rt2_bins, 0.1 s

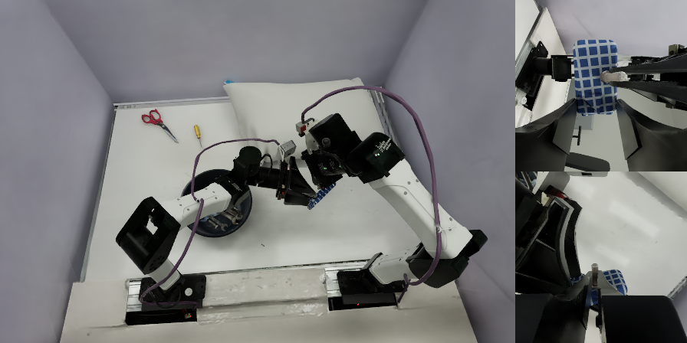R 228 -119 284, 41 26 -87, 53 -85 -1, 8. L 190 -103 253, -17 -98 -6, -1 -6 100, 51. Camera -111 41 969, 47 -1 -88, -3 -100 -1

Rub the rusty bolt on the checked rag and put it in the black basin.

0 129 128 128 128 128 128 254 128 127 122 128 128 128 220
